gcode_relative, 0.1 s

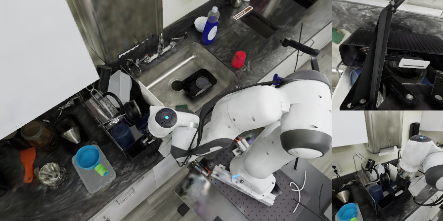R 404 235 328, 28 1 -96, -4 100 0, 77. Camera 69 466 1367, 32 -32 -89, -70 -71 0

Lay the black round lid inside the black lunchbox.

G91 G1 X-1.6 Y-9.4 Z20.5 A-0.8 B1.2 C1.4 S37.1
